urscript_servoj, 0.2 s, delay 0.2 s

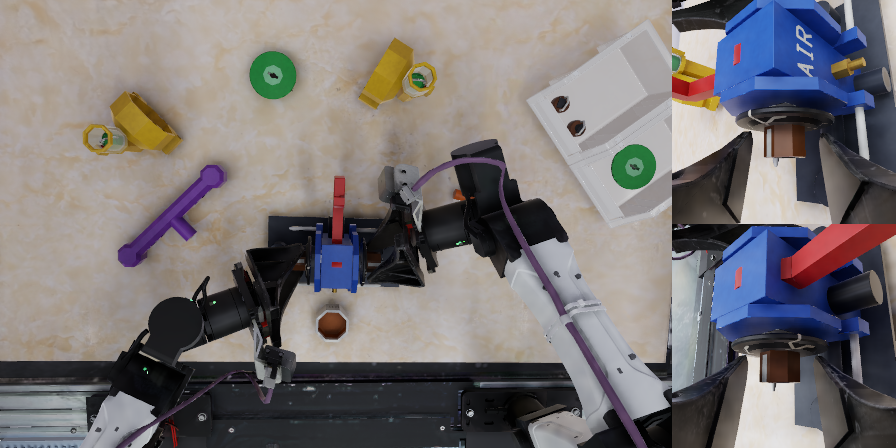R joints 19 112 71 -40 -71 -35, 270 -50 93, -27 91 -31, 72 -2 -69, 52. L joints -28 79 22 33 43 63, 264 61 95, 26 -91 -32, -74 2 -67, 52. Camera 401 23 783, -11 -3 -99, 0 -100 3
servoj([0.3317, 1.9610, 1.2340, -0.6999, -1.2400, -0.6172]) # right
rq_move(109) # right
servoj([-0.4908, 1.3866, 0.3797, 0.5722, 0.7588, 1.1001]) # left
rq_move(108) # left

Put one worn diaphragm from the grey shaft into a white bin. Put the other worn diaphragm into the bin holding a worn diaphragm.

rq_move(255) # right
rq_move(255) # left
